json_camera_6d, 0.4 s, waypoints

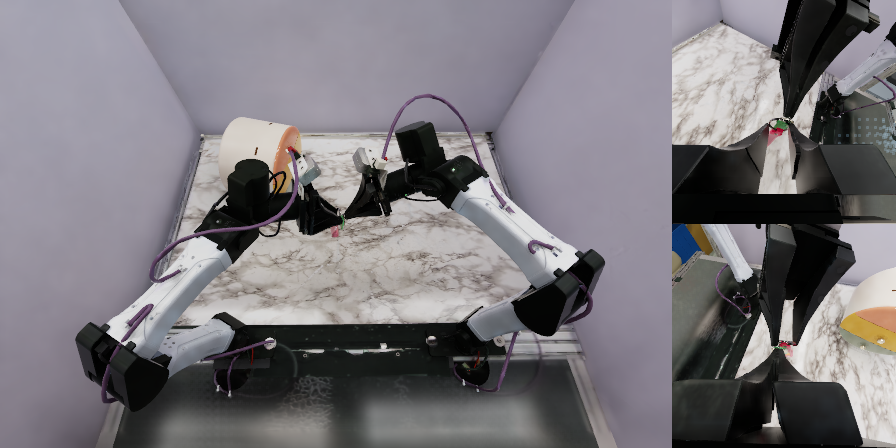R 28 -25 642, -93 34 15, -24 -85 47, 2. L -5 -24 652, 94 -14 32, 33 64 -70, 30. Camera 852, 0 -49 -87
{"right": {"position": [0.028, -0.025, 0.642], "rotation": [-0.286, -0.403, -0.869, -0.240, -0.848, 0.472], "gripper": 0.002}, "left": {"position": [-0.005, -0.024, 0.652], "rotation": [0.111, -0.759, -0.642, 0.333, 0.637, -0.695], "gripper": 0.030}}

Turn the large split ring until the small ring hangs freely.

{"right": {"position": [0.028, -0.023, 0.652], "rotation": [-0.313, -0.415, -0.854, -0.231, -0.839, 0.492], "gripper": 0.000}, "left": {"position": [-0.001, -0.013, 0.659], "rotation": [0.352, -0.655, -0.668, 0.290, 0.756, -0.587], "gripper": 0.015}}
